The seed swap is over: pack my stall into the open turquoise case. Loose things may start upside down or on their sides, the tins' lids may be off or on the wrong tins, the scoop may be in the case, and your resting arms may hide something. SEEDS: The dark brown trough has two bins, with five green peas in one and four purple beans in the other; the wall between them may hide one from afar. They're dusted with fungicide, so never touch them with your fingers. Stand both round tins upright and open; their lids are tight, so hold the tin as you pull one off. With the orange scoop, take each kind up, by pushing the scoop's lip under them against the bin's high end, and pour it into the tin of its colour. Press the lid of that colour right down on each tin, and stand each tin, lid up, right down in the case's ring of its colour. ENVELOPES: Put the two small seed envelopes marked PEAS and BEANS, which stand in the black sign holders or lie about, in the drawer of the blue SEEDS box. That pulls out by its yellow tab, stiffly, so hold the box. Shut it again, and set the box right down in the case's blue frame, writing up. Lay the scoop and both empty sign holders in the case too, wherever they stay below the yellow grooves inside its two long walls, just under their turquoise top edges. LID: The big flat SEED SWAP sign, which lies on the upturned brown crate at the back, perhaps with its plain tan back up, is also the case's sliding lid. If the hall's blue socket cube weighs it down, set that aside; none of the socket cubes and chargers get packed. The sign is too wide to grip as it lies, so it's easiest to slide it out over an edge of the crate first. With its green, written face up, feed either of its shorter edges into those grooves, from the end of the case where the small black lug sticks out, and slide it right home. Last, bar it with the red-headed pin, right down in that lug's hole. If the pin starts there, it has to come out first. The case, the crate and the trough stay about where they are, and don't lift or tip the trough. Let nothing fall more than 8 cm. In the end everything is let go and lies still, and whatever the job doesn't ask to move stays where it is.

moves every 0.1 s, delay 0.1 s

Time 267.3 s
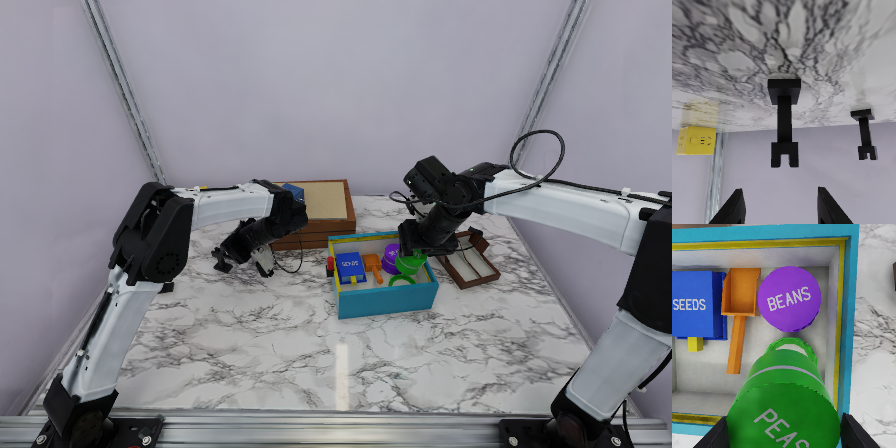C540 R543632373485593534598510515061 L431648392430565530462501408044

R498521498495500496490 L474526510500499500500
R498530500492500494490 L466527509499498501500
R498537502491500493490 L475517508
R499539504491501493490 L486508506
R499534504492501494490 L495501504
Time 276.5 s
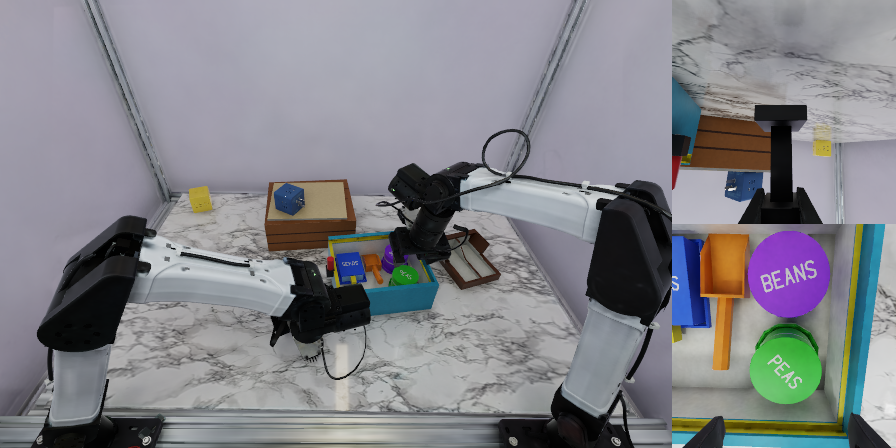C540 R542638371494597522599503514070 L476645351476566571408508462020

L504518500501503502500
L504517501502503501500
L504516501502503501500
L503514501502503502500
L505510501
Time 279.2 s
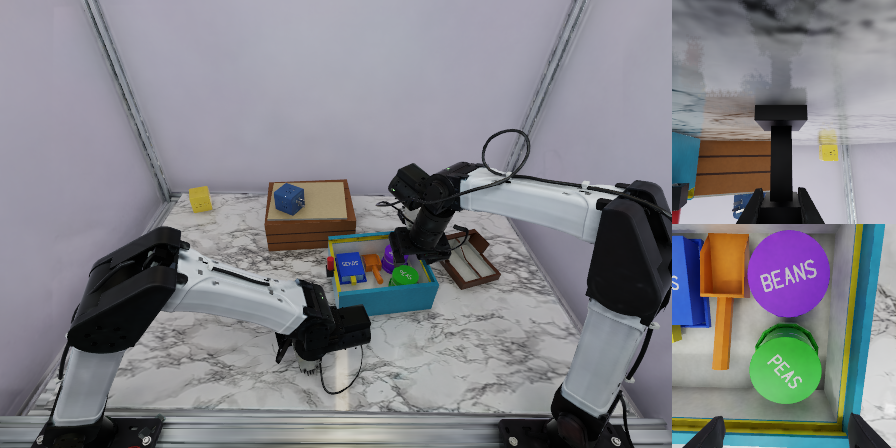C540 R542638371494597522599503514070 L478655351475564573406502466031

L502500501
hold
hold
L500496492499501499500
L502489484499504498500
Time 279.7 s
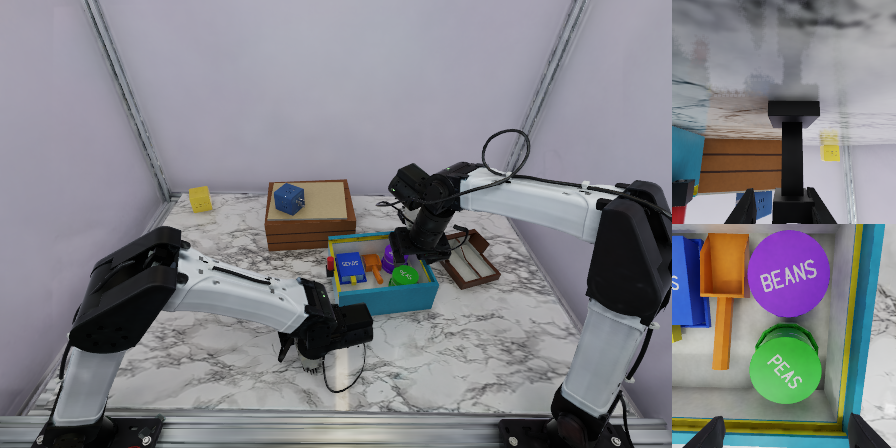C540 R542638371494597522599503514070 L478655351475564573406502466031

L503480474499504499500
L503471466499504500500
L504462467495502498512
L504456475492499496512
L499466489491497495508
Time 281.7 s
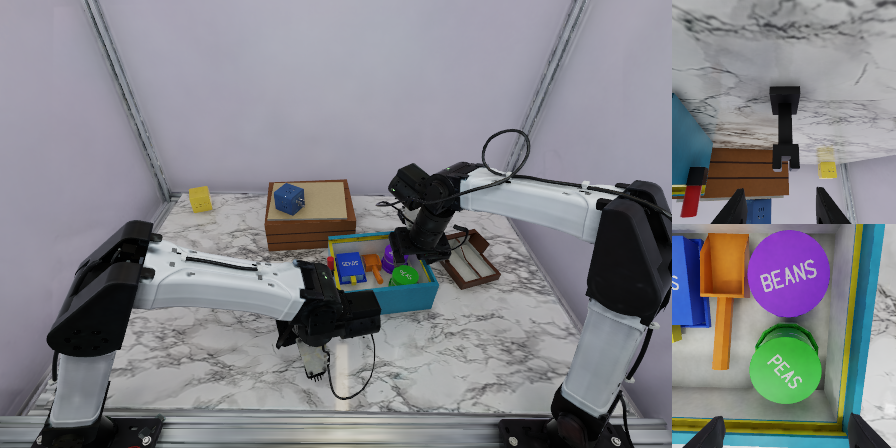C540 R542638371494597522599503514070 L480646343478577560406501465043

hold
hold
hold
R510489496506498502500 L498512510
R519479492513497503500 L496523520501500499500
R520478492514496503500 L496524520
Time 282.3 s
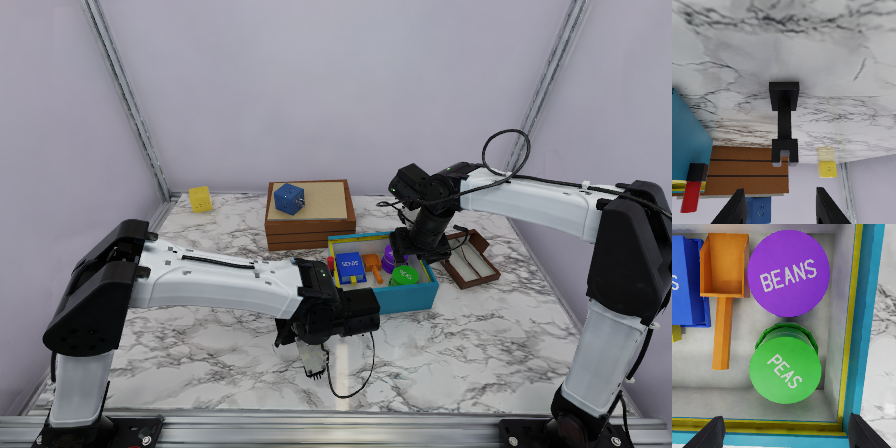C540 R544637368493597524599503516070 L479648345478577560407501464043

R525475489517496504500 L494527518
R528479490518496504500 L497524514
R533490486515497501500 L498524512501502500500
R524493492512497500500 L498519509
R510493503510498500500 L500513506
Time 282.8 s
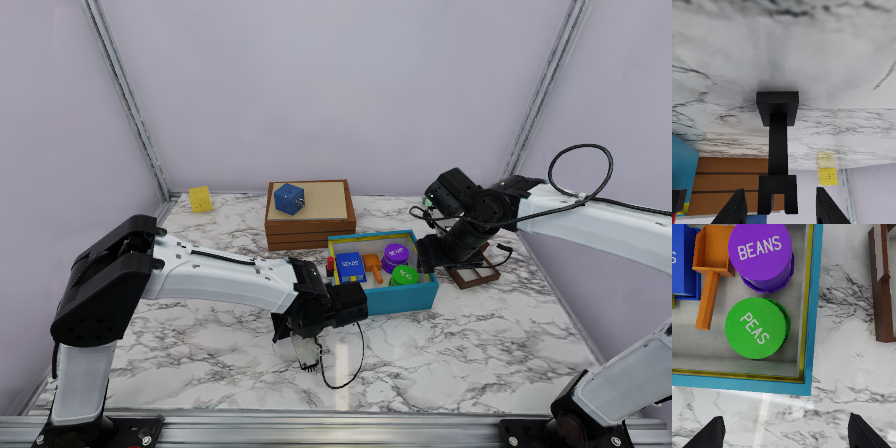C540 R554630361488592537598505519070 L476653350477577560407500464043

R502498508507498500500 L501511502
R501503507504499499500 L500511500
R502504505503499499500 L499511500
R502504504503500499500 L498511500
R502503504 L498509500500500502470
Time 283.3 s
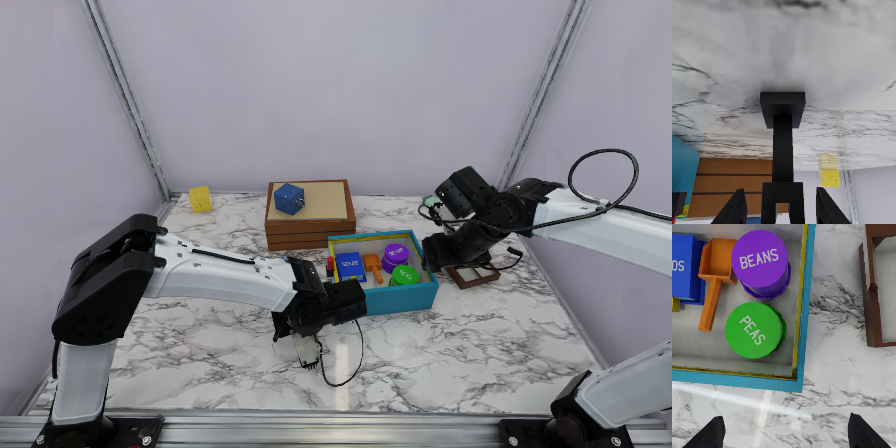C540 R554630362487591540598505521070 L476655351478577560406501465038

R502500504 L500507500500500501470
R501498503 L501505501500500501480
R501498501 L500505501500500501494
L500504501500500501494
L500504500500500501494
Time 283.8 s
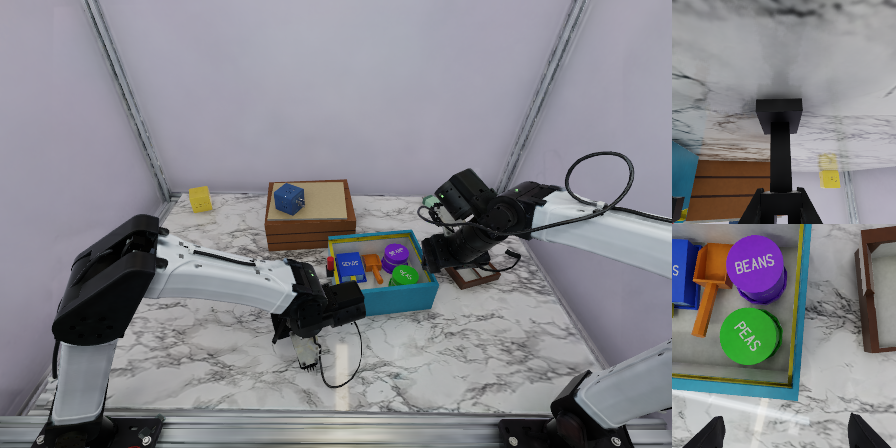C540 R554630364488590541598504521070 L477655351478577561406501465020

L497500499499499502504
L495495498499499504500
L494485497498499503500
L495475496498499502500
L496466496496494495500
L500458497495489487500
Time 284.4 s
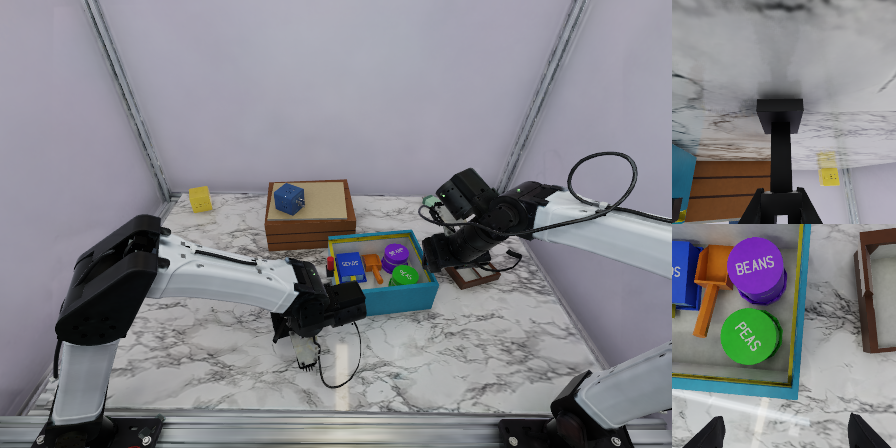C540 R554630363487590542598504521070 L476654350476577560406498465020

L503452498493484480500
L503447499493482477500
L506443499492481475500
L507444498492481475500
L509447498491481475500
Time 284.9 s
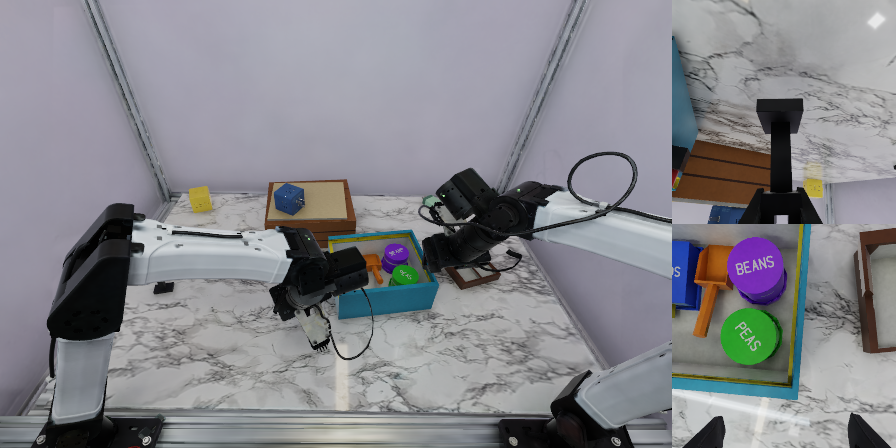C540 R554630363487590542598504521070 L480642353484585550415514449020

L510449498490480476500
L512450499490480476500
L515452500489480476500
L516461500488481477500
L517469500487481479500
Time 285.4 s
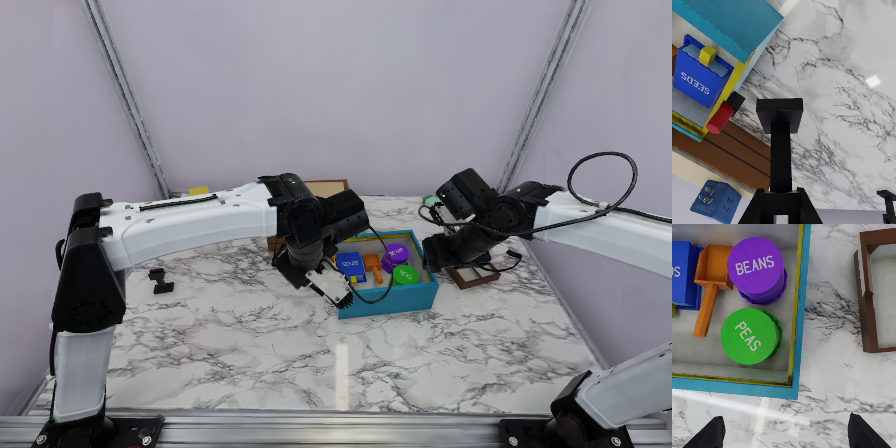C540 R554630363487590542598504521070 L487624357501591541437532429020

L519474500486481479500
L521474501486481479500
L524475502486482477500
L525476503486482476500
L527480504486482475500
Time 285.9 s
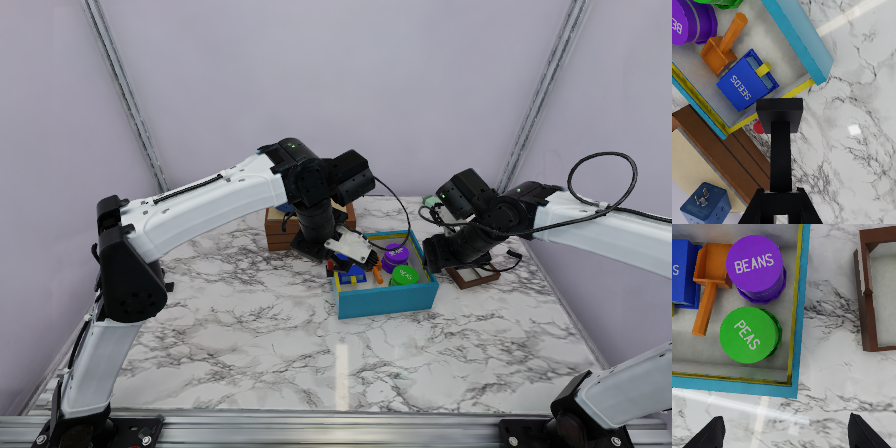C540 R554630363488590542598504521070 L496618362514593533458536416020

L529481505486483474500
L532485507486484472500
L534487508486484471500
L536491510487485469500
L539495511487485468500
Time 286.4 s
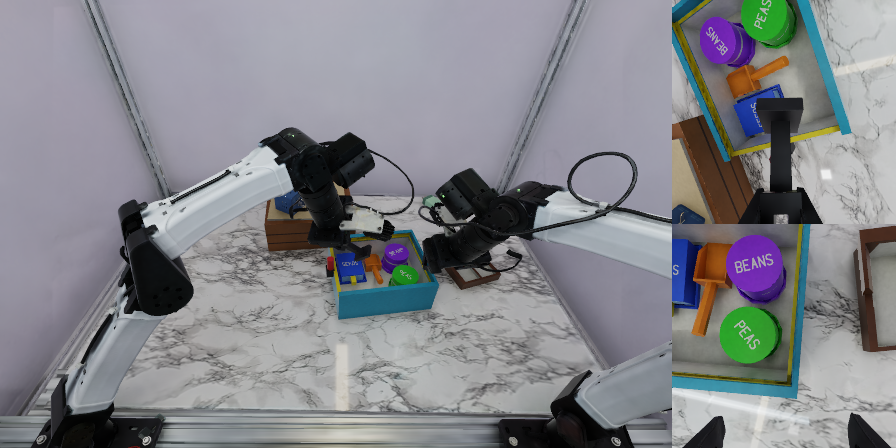C540 R554630363488590542598504521070 L506620367532592524486529405020

L534508508486486469500
L530503506488487468500
L524496504491488469500
L523484504494490470500
L523476504497492472500
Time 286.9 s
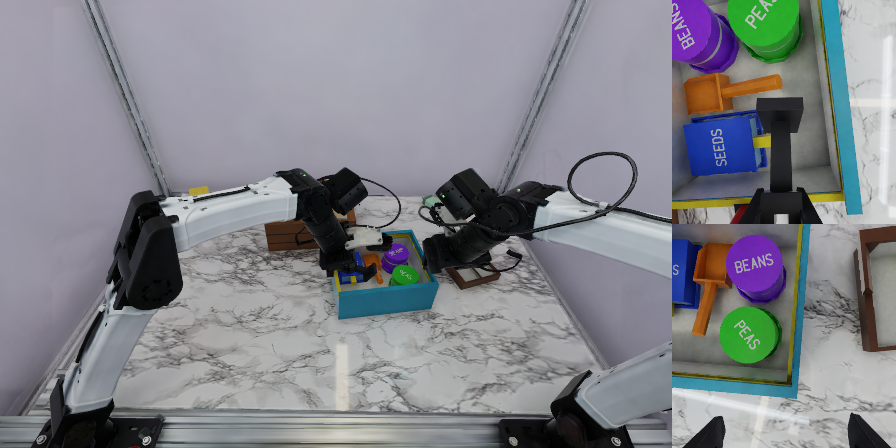C540 R554630363488590542598504521070 L508641368540591513505513401020

L521473503498494475500
L519471502499496478500
L516469501499498481500
L513467501500499484500
L511466500501499485500
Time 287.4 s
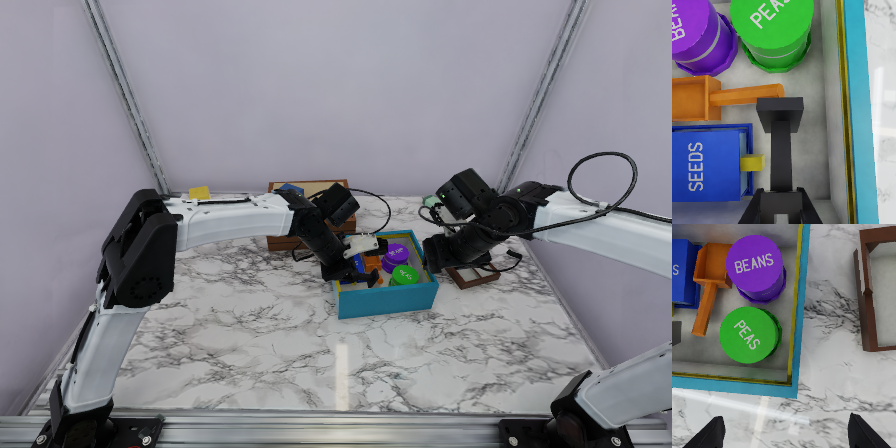C540 R554630363488590542598504521070 L510646368548587512512507401020

L509468499501499487500
L508469498500500488500
L509468499501500488500
L509469499501500488500
L508469499501500489500
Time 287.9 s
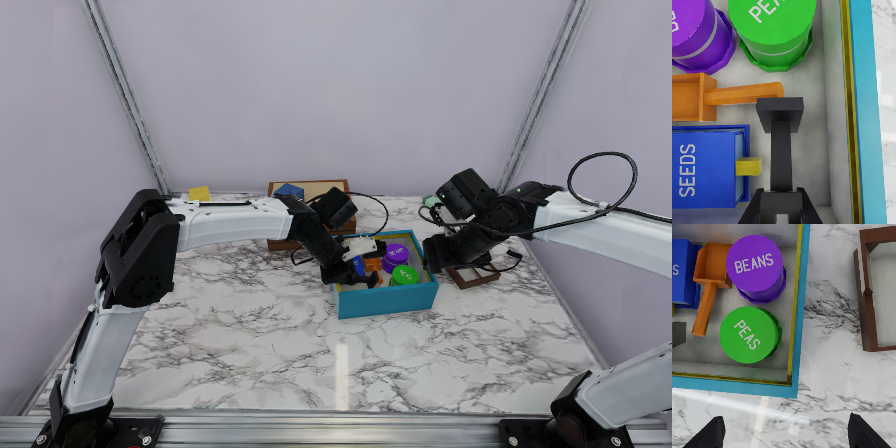C540 R554630363488590542598504521070 L510649368549586512513506401020

L508467498501500489500
L510463500501500488500
L510463500501500489500
L509463499501500489500
L509463499501500489500
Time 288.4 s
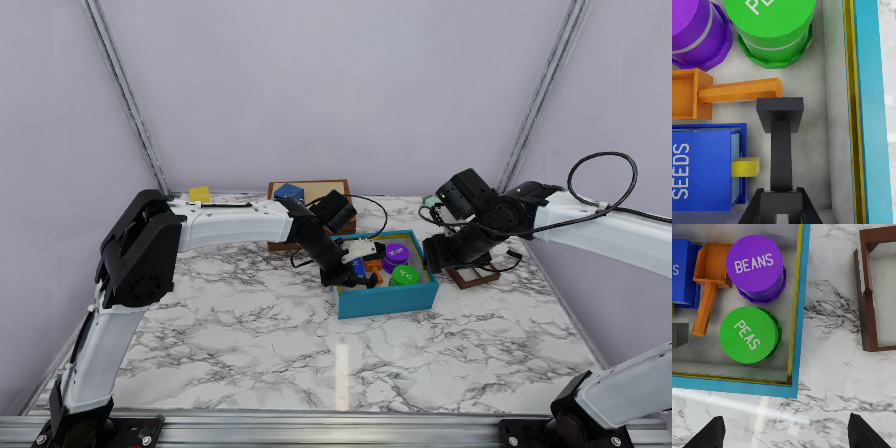C540 R554630363488590542598504521070 L510650368550586511513505401020

L508464500502500490500
L507471500502500492500
L504484500501500495500
L502498500
L500506500
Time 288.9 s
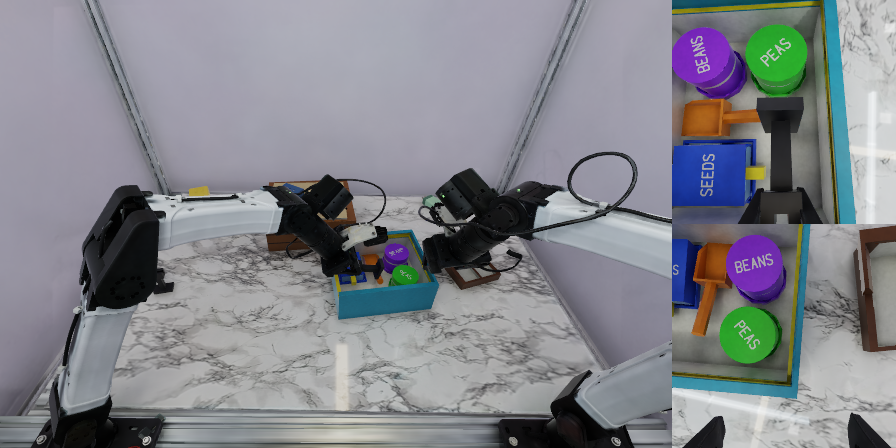C540 R554630363488590542598504521070 L512639368559580513514506401020

L499508501
L499508501
L499507501
L499507500
L499507500
L499507500
L499507500
L499507500
L497514500498500503500
L495521501497500504500
L496530500496500506500
L497535500495500506500
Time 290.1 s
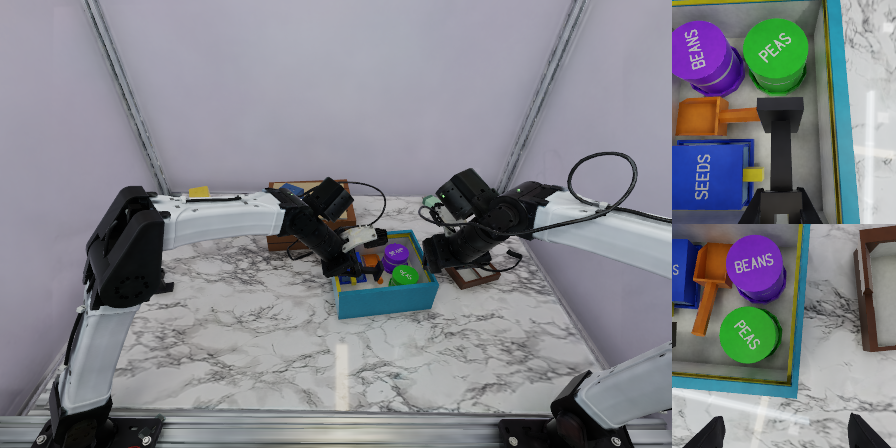C540 R554630363488590542598504521070 L512643368557582511514504401020

L498533498496500506500
L499527498497500505500
L500514499498500503500
L500505499
hold
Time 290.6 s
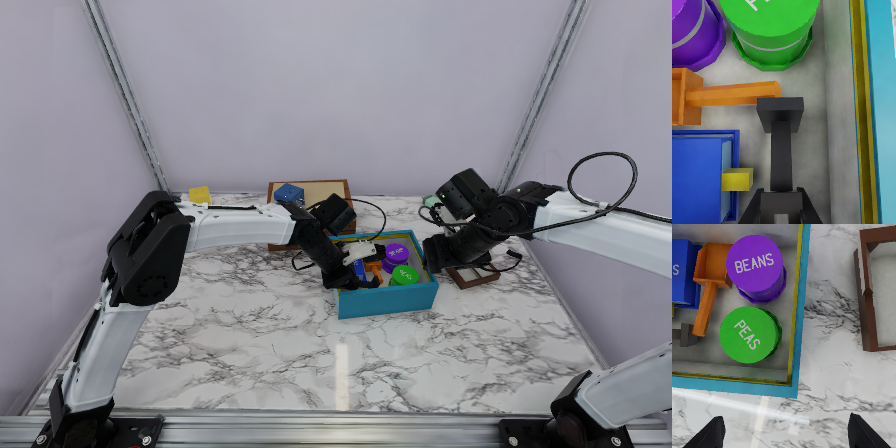C540 R554630363488590541598504521070 L511653368552585507514500401020

hold
L501499499500501500514
L501499499500501500511
L501499499500500500508
hold
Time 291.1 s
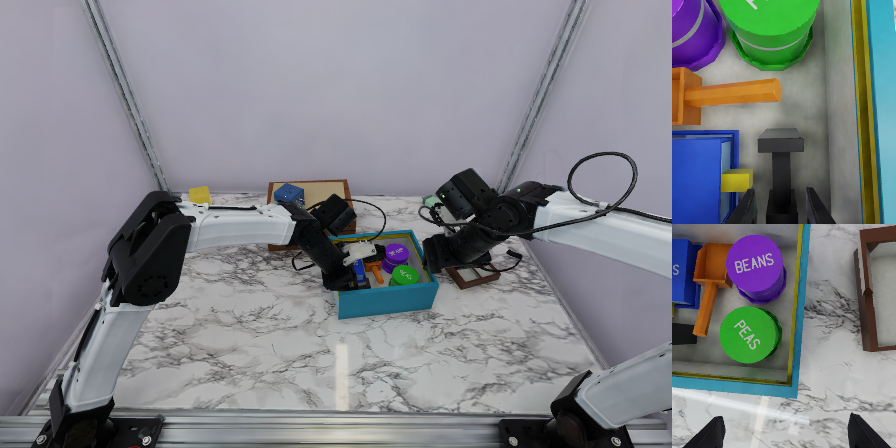C540 R554630363488590541598504521070 L511653368552585507514500401031

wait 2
L495490498
L489480496
L482464493500498501500
L475447491498496502500
L472440493497488503500
L473439499496480503500
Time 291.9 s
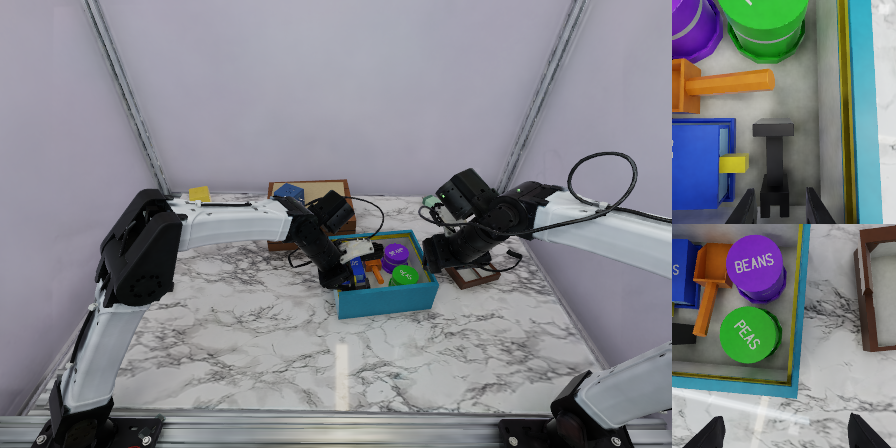C540 R554630363488590541598504521070 L507647366549587506516498401030

L468448503495475504500
L459459504493473505500
L449469504493473506523
L443472505493474505523
L448476503495478504515
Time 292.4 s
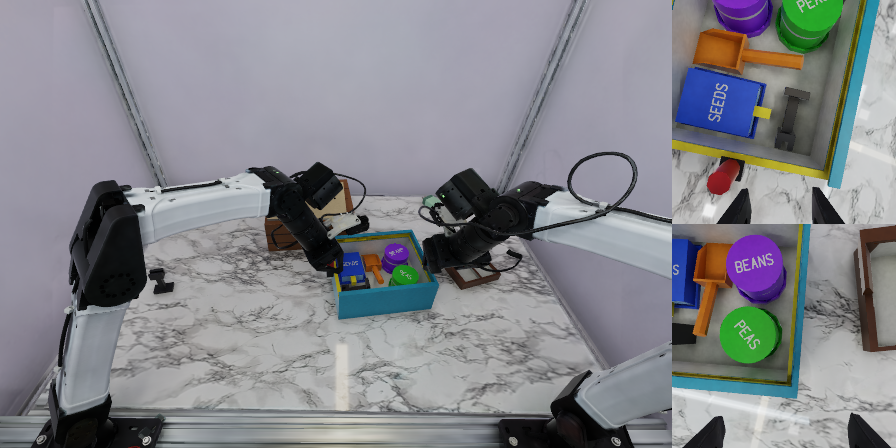C540 R554630363488590541598504521070 L495632369543589514545492411052

L447483499495481505500
L447489498495482505500
L444492497494482506500
L441492498494482506500
L441491499495483505500
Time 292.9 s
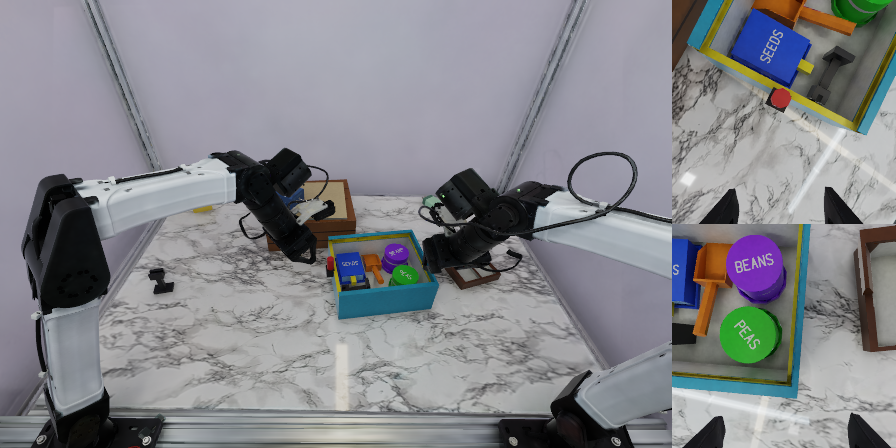C540 R554630363488590541598504521070 L480629370537592516561489422052

L441493498495484505500
L456495495497489504500
L457496495497489504500
L456498495496489504500
L448499495495487505500
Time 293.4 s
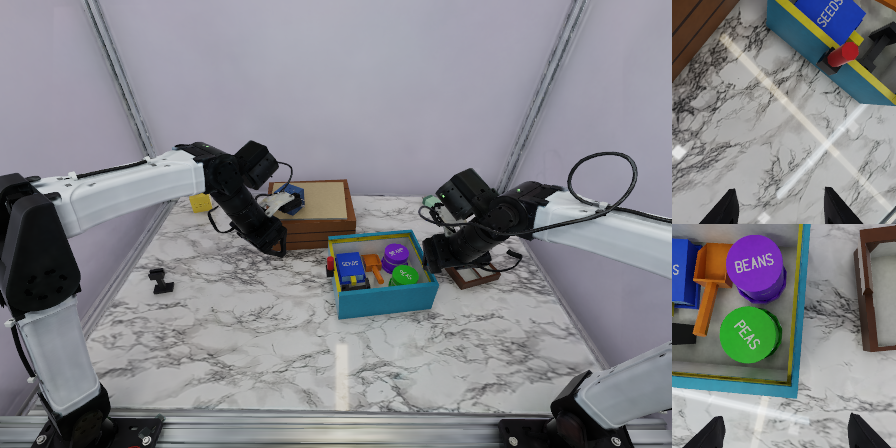C540 R554630363488590541598504521070 L464628372532593517572488432052

L457497496497489504500
L457498494497489504500
L456499493496489504500
L448501493495487505500
L458500494496490505500
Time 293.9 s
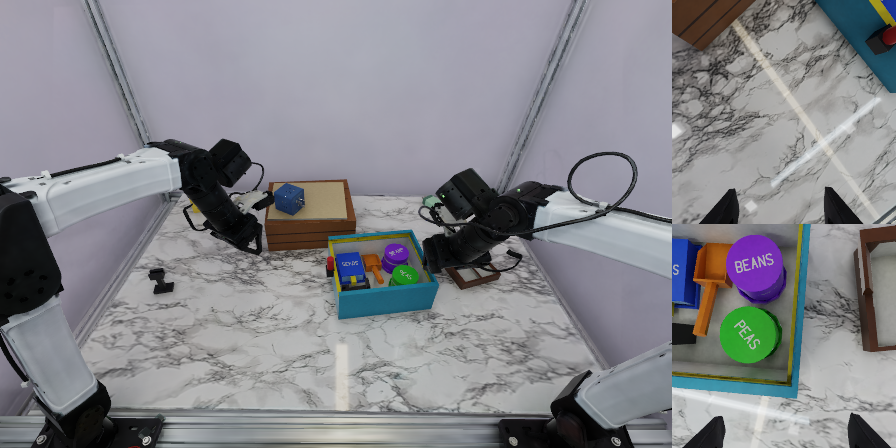C540 R554630363488590541598504521070 L449629374527595517582487444052

L458501492496490505500
L458502491496490505500
L449503492495488505500
L458501492496490504500
L459502492496491505500
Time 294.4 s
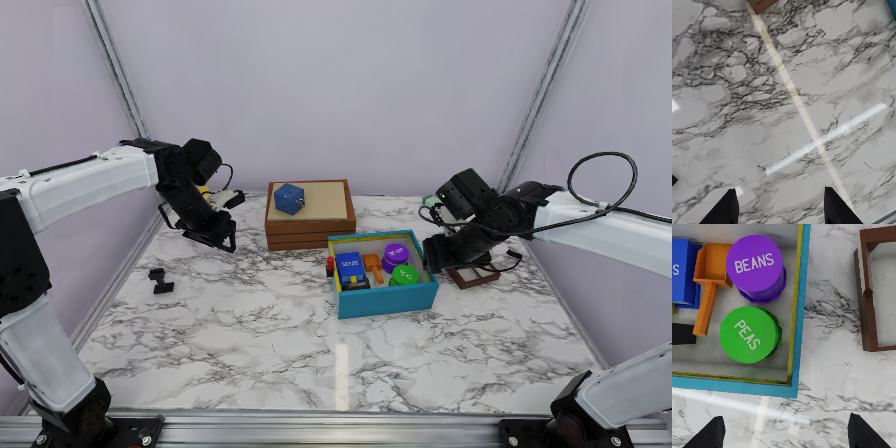C540 R554630363488590541598504521070 L433630376521596517590487459052

L459504491495491505500
L451506491494488505500
L459504491495491505500
L460505490495491505500
L461506490495491506500
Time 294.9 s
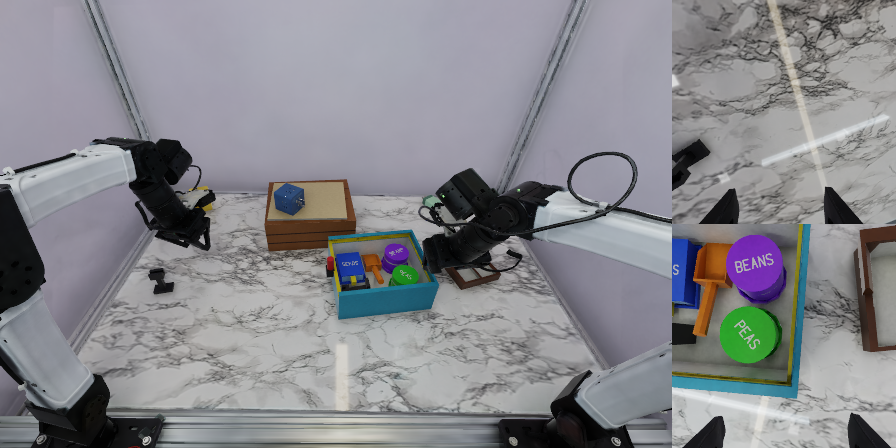C540 R554630363488590541598504521070 L420632377517597515595488472052

L452509491494488506500
L461508490494490506500
L462511490493489506500
L464515489491488505500
L462517490490486505500
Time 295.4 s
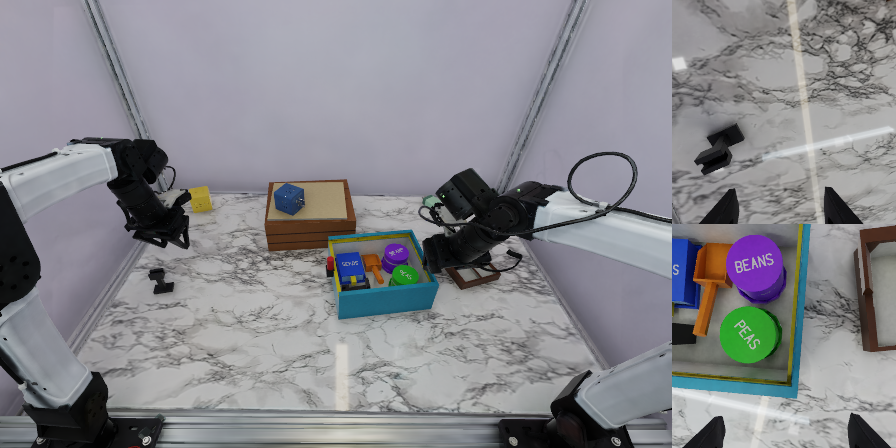C540 R554630363488590541598504521070 L407633378511598516599491485052

L462520490489484505500
L469519489490485505500
L476516489491486505500
L480513490492487505500
L484511490492490504500
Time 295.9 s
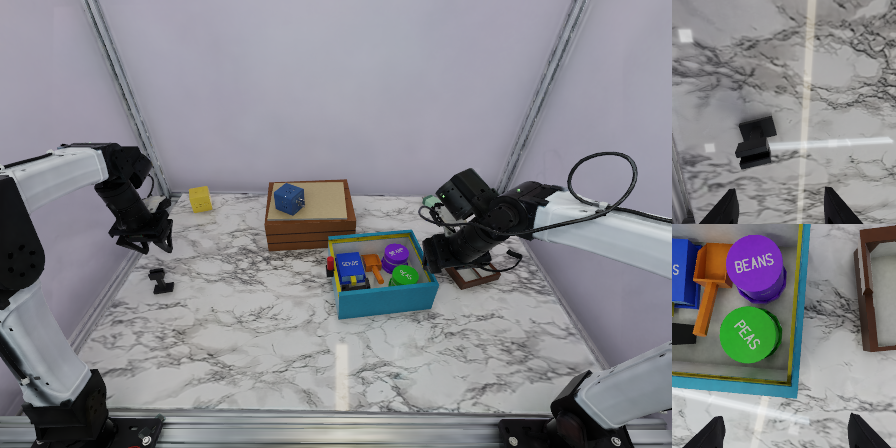C540 R554630363488590541598504521070 L396638379505599510600494504052

L487512490492490503500
L488511490493490503500
L489510490493490504500
L489510491493490504500
L490511491493490504500
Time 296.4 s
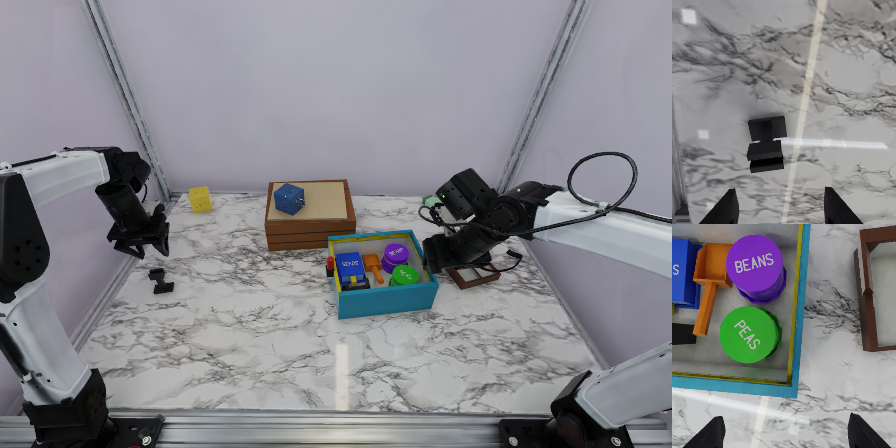C540 R554630363488590541598504521070 L394641378504600506599496513052

L490510491493491503500
L491506491495493503500
L492503492496495503500
L494501492496497503500
L495501492497497503500
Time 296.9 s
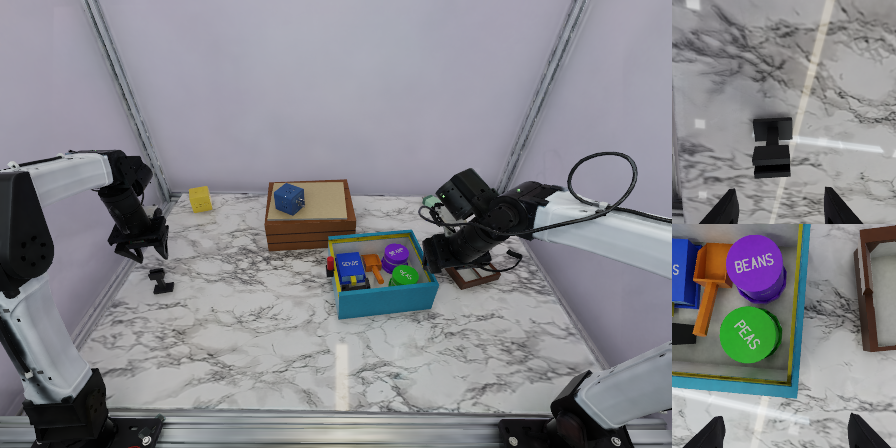C540 R554630363488590541598504521070 L393643378502600504598497520052

L495501492497498502500
L495501492497498502500
L496501492497499502500
L496501493497499502500
L498501494
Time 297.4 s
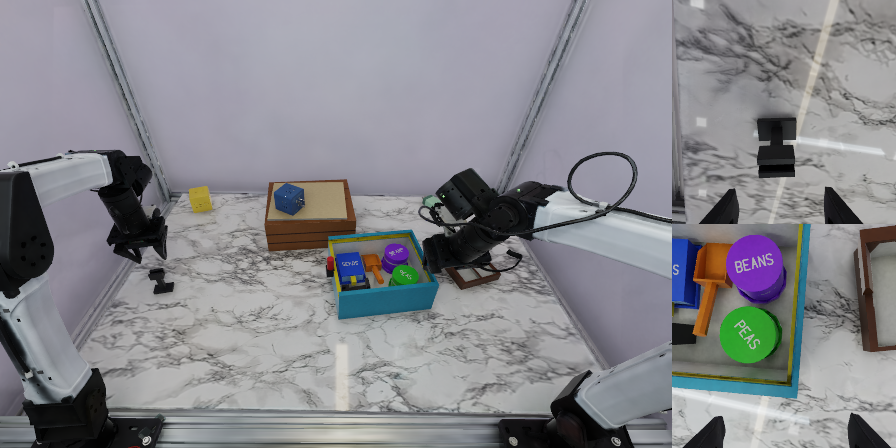C540 R554630363488590541598504521070 L392643378500600503598499521052

L499501495
L500501497
L500501498
hold
hold
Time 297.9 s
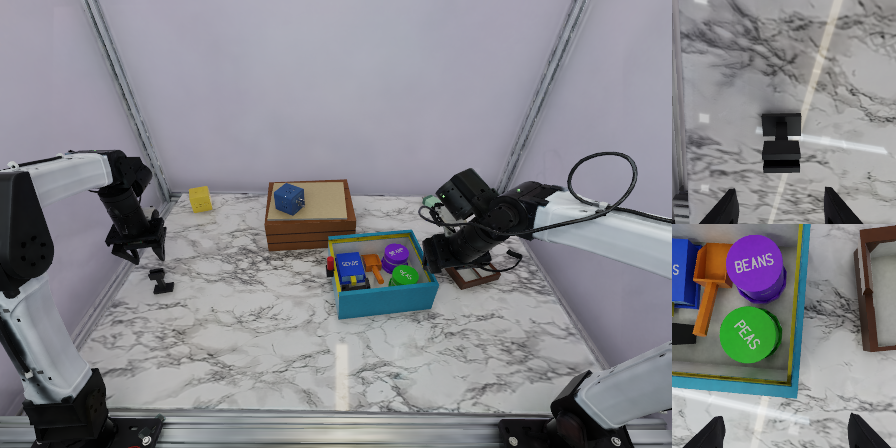C540 R554630363488590541598504521070 L391643377500600501598500521052

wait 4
L501508498494500498500
L501515495487500496500
L501522497485500496500
L501520502488500496500
L502514505493501497500
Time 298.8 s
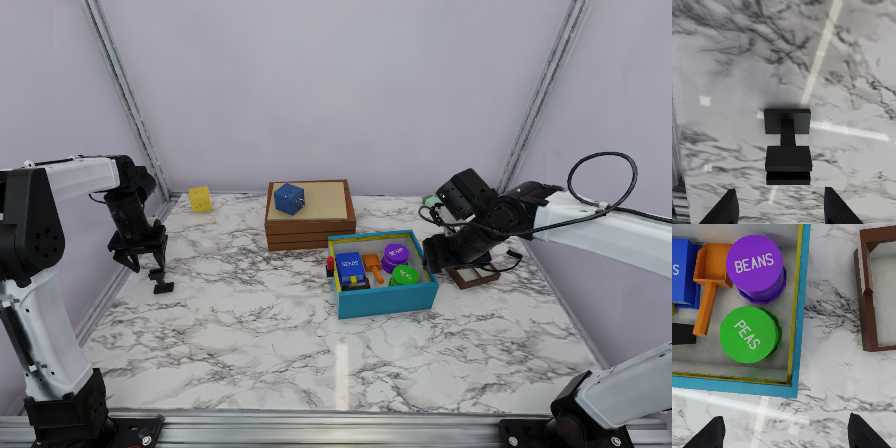C540 R554630363488590541598504521070 L390651374501599487597502522052

L503505507497501497500
L503503507499501497500
L504504505
L504505503
L504507503
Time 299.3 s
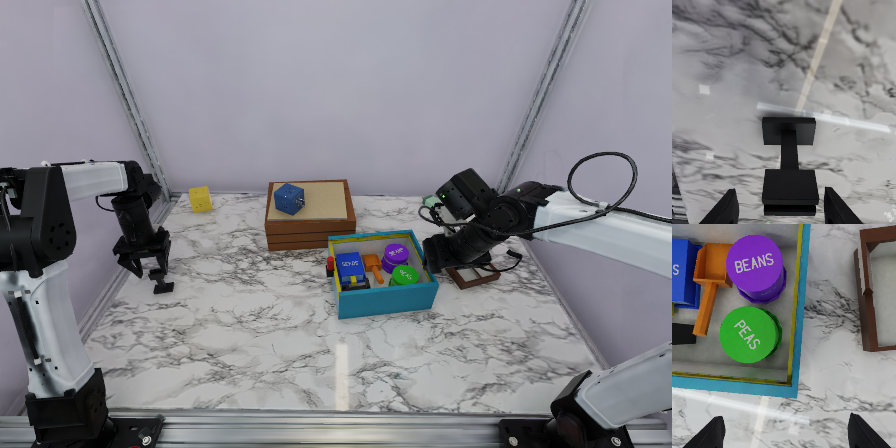C540 R554630363488590541598504521070 L391653375502599483597502522052

L504510502
L504511502
L504509503
L504507505
L504505505
L504505505
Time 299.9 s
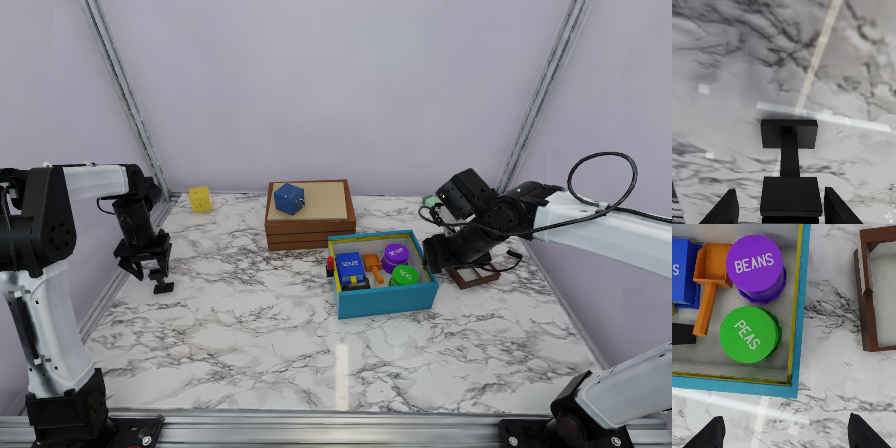C540 R554630363488590541598504521070 L391655374502599483597502523052

L504505504
L504505504
L503504504
L502502503
L502500502
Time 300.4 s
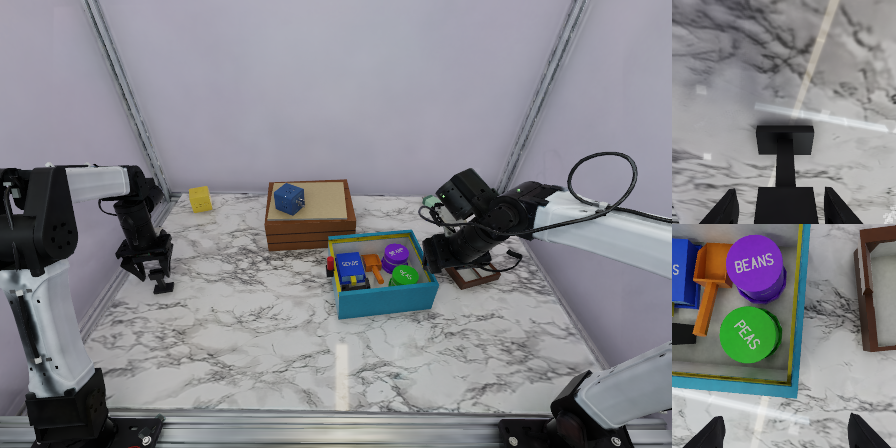C540 R554630363488590541598504521070 L391656375504599483597500523052

L501499501
hold
hold
R507493496505498500500 L500499500500501501470
R514485492510497501500 L500499500500500501470
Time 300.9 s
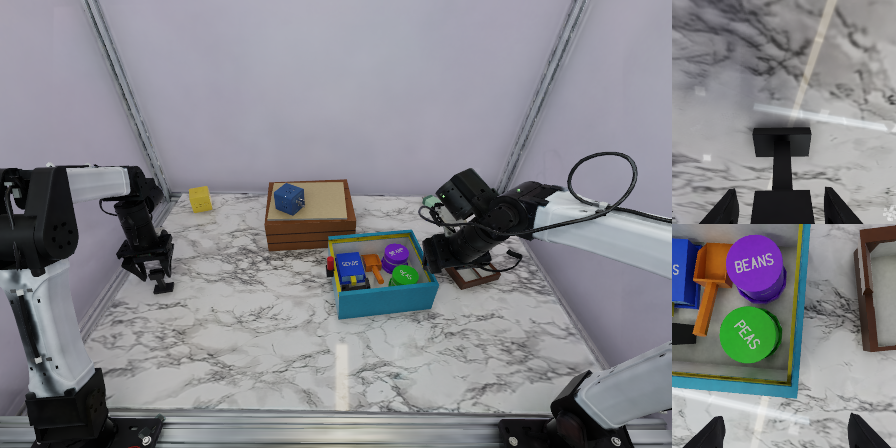C540 R555630362488590542598504521070 L391656375504599484598500522036

R524481485513496502500 L500499500500500501480
R530476484517496504500 L500499500500500501494
R522481491514497502500 L500499499500500500494
R511490498509497500500 L500499499499500500494
R500496505504497499500 L500494496498500500504
